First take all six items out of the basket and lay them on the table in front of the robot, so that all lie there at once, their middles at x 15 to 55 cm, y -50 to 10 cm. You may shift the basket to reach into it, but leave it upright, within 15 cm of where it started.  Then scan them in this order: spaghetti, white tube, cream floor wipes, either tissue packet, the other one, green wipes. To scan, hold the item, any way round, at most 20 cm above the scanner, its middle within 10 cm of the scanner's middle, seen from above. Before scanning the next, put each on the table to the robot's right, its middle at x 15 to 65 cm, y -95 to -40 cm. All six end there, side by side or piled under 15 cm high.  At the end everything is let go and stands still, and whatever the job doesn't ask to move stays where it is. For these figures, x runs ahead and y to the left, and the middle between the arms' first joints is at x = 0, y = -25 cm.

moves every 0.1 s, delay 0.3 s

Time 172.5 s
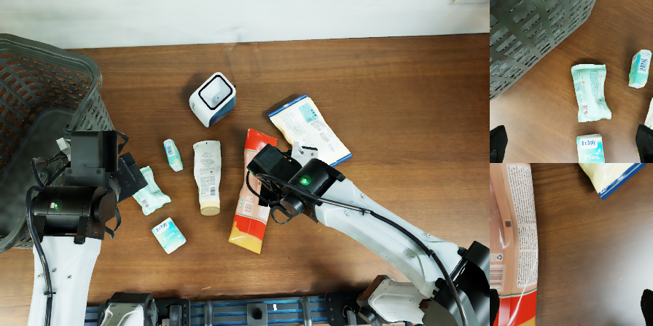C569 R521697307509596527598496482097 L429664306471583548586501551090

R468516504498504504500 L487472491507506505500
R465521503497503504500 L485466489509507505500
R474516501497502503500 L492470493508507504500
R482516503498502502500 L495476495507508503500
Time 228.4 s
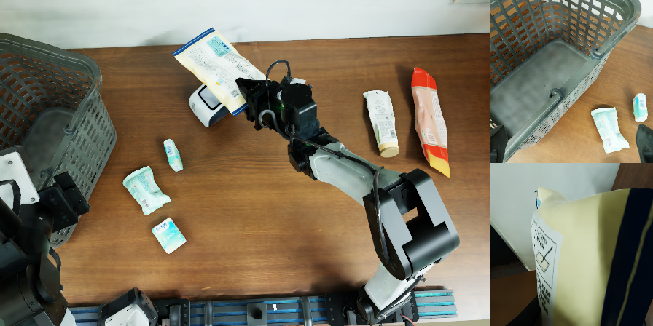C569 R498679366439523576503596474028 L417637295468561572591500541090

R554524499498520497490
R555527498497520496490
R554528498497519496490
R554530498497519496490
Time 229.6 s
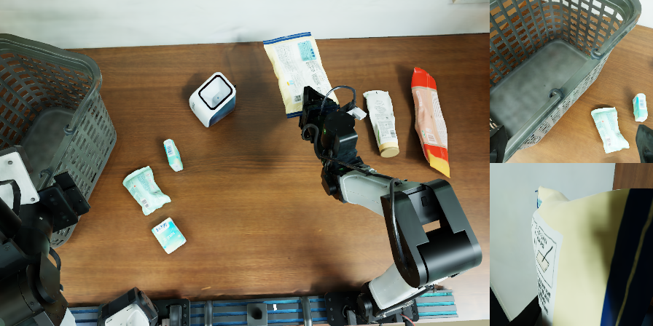C569 R536691368482521596496597478028 L417637295468561572591500541090

R536562489490513495490
R529558489491510496490
R525554488492508496490
R522551487491507496490
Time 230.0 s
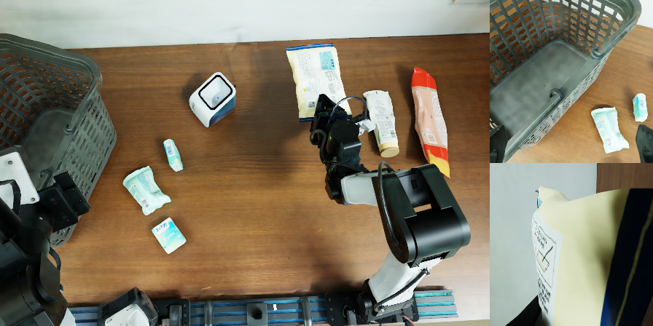C569 R545701369493523597495597476028 L417637295468561572591500541090

R519546487492506496490
R516541487492505497490
R514538487492504497490
R514536487493504497490
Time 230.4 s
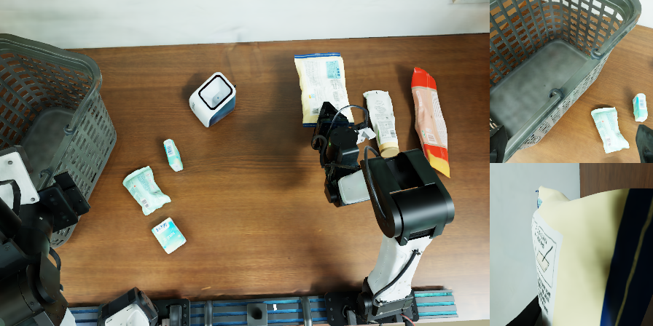C569 R548709369497524597495597476028 L417637295468561572591500541090

R514535487493504497490
R514535487493504497490
R513534487493504497490
R513531488493504497490
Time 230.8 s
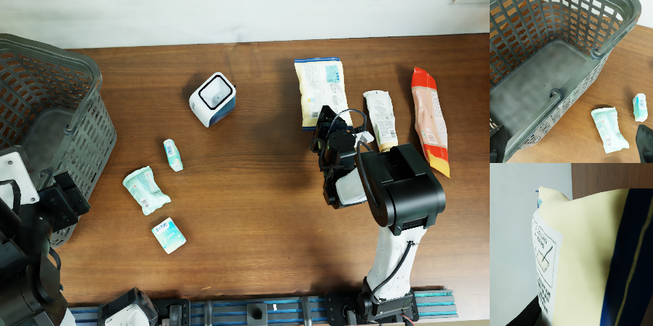C569 R548713369497524597495597476028 L417637295468561572591500541090

R513528488493504497490
R513525488494504497490
R513523489494504497490
R513523489494504497490
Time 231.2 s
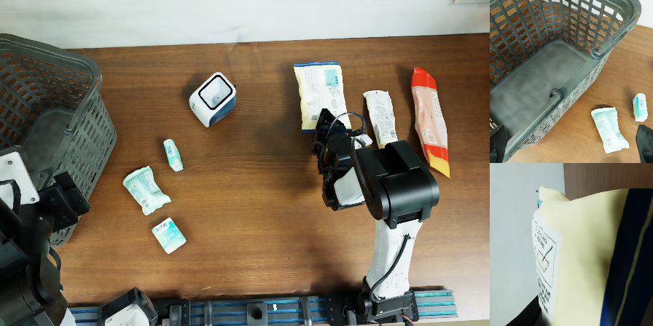C569 R548716369497525597496597475028 L417637295468561572591500541090

R513523489493504497490
R513524488493504497490
R511521489494503497518
R508515491496502498518
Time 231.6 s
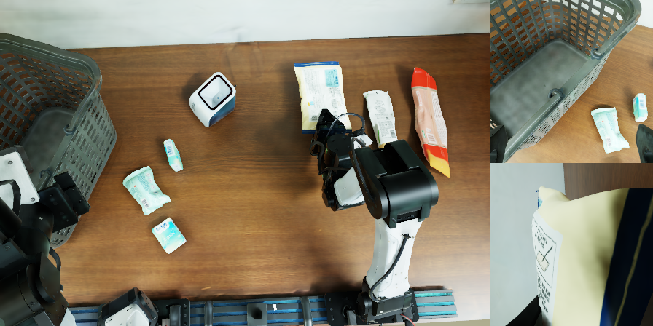C569 R548716369498525597496597475028 L417637295468561572591500541090

R504507495498501499515
R502505497
R500505497
R500504498
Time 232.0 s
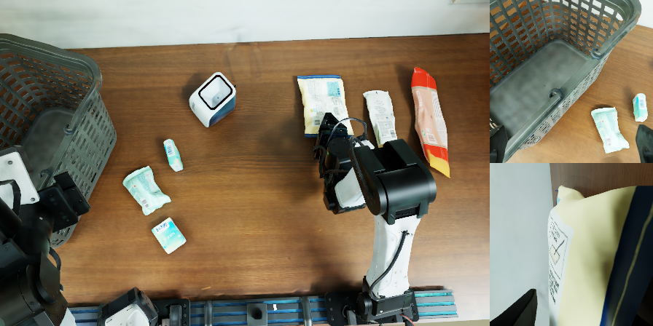C569 R551720367501528596496596472045 L417637295468561572591500541090

R500504498
R500503499
R500503499
hold
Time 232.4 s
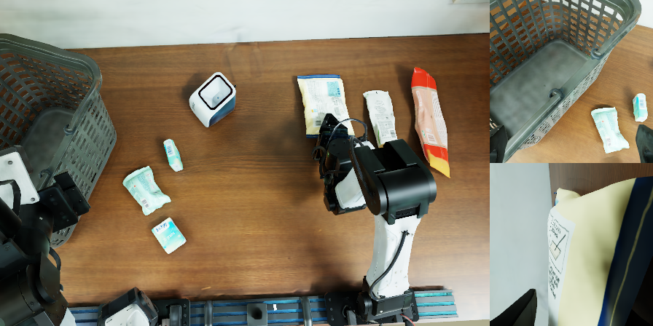C569 R551721366502529596496596471045 L417637295468561572591500541090

hold
hold
hold
R499499487
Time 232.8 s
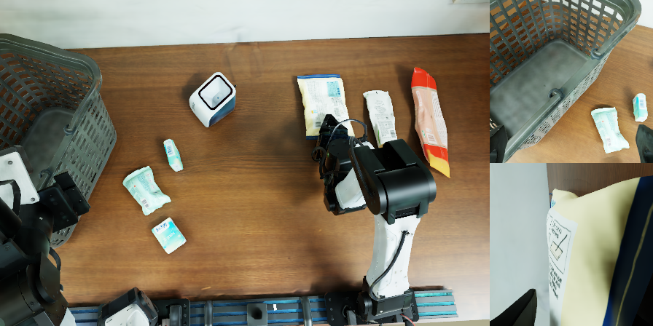C569 R552721366502530595497595470045 L417637295468561572591500541090

R498499474
R497493464
R496486463
R493480462503500501500
R486476465503497499500
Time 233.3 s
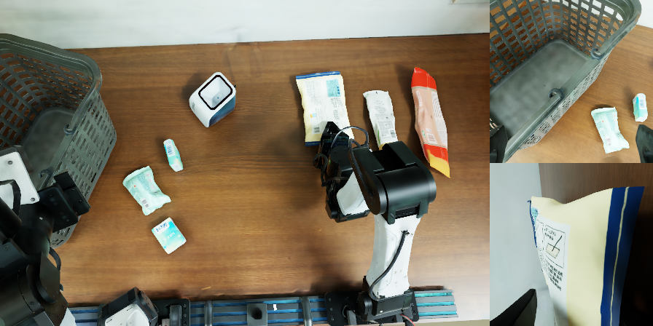C569 R553724358503533594497595467045 L417637295468561572591500541090

R481474467502495497500
R477472470502493495500
R472475474501491491500
R467476477500489488500
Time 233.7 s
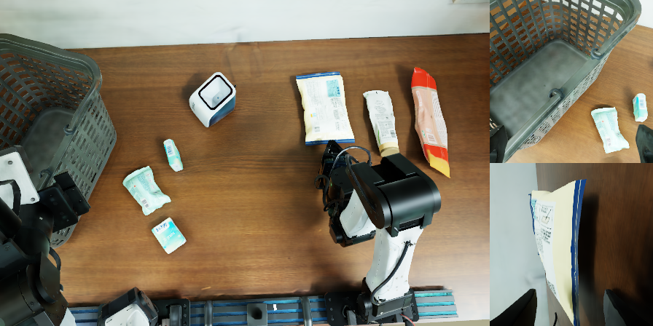C569 R550719343499534594502594466045 L417637295468561572591500541090

R463477482500487486523
R461475486501486485523
R460476490500485484511
R456473495501484484500
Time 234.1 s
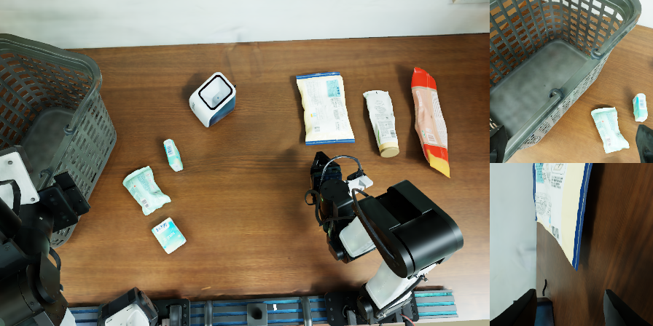C569 R539716334491541591520590461062 L417637295468561572591500541090

R452467501503484485500
R450467503503483486500
R450469503502483486500
R449469504502483486500
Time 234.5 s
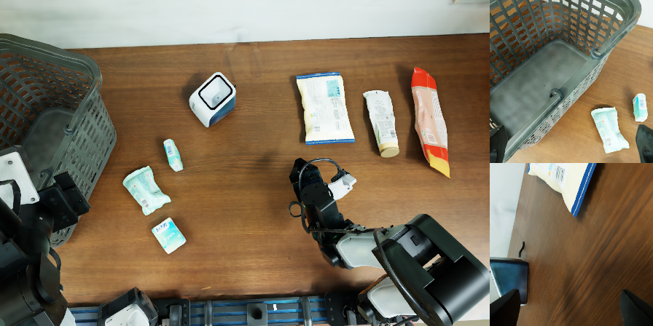C569 R527714328484551584546579461068 L417637295468561572591500541090

R448469504502482486500
R448469504502482486500
R448473504500482486500
R448477503499482485500
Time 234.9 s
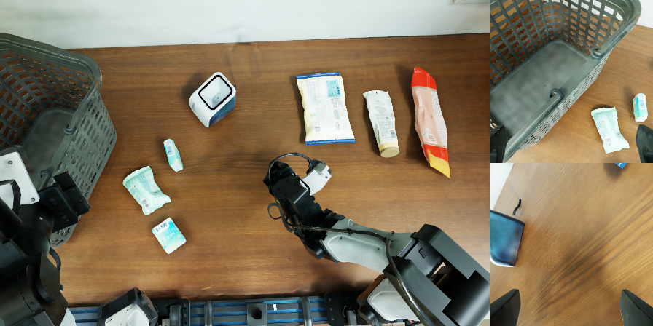C569 R516711327480558579565568466068 L417637295468561572591500541090

R447479503499481485500
R445479502499480486500
R444480502498480486500
R444481501497480486500
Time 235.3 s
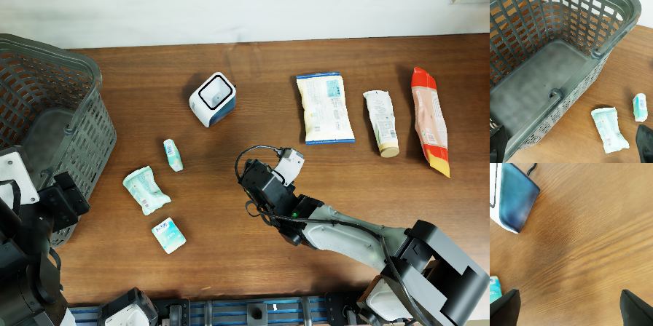C569 R503707327479567571583551477068 L417637295468561572591500541090

R443481501497479487500
R443482501497479487500
R443484501497479487500
R443486501496479487500
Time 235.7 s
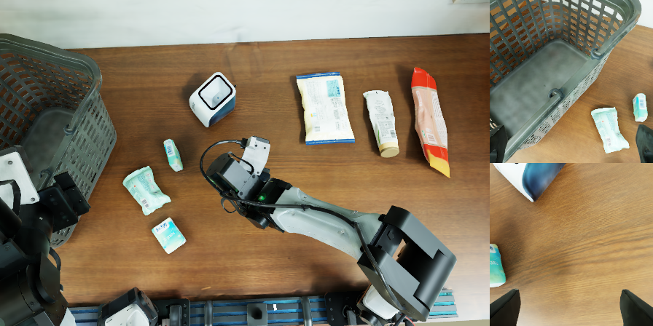C569 R489705327481576562595531491068 L417637295468561572591500541090

R443489501496479487500
R442490502496479488500
R443495504496480488500
R446499505497481490500
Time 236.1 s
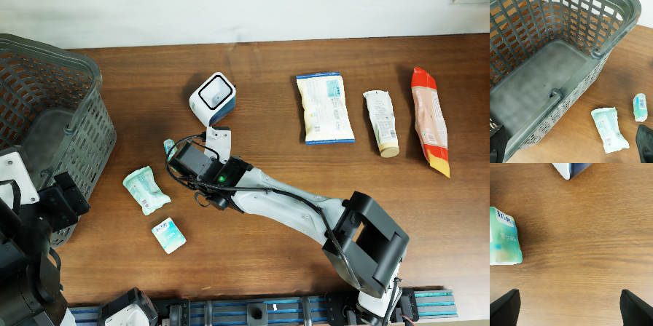C569 R473704329487585551599508511068 L417637295468561572591500541090

R459499503499486494500
R470503503500490498500
R477505503500493500500
R480506504500495501500
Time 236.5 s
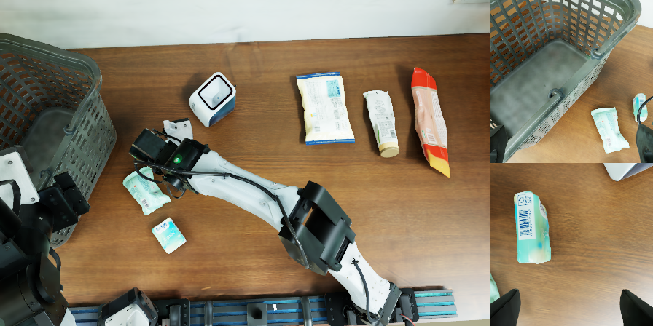C569 R461706331493589545596495526068 L417637295468561572591500541090

R483508503499496501500
R485506503499497501500
R486502502500497502500
R486500501500497502500
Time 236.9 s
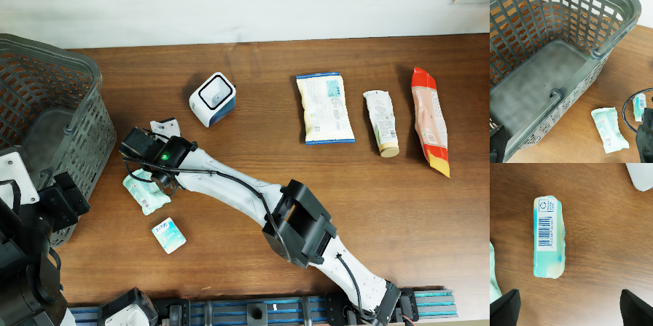C569 R458710333493590544595493531068 L417637295468561572591500541090

R487500502500498502500
R487501502
R488502502
R490499501
